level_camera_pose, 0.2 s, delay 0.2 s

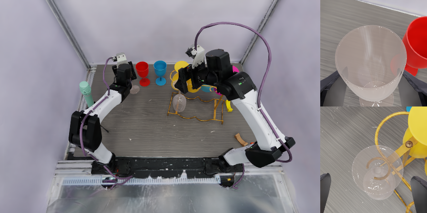R 87 576 452, -63 49 60, 74 13 66, 87. L -216 741 642, -21 32 92, 97 -8 25, 52. Camera 973, -3 87 49, 100 3 0
R522644363437549560574513566087 L446685411479532592597492525052

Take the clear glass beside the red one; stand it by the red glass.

R522648363441555559573505568087 L441693418476527593597502524039
